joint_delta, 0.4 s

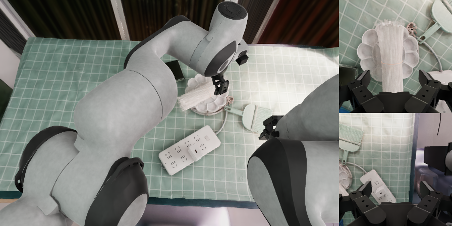R joints 0 -40 -1 -153 0 112 46, 332 -250 307, -1 1 -100, -100 2 1, 85. L joints -24 49 -14 -68 12 116 -20, 638 -162 137, 0 0 -100, -89 -45 0, 85. Camera 209 -24 860, 40 1 -92, 0 -100 -1

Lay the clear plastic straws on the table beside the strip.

L501529505498501528497500
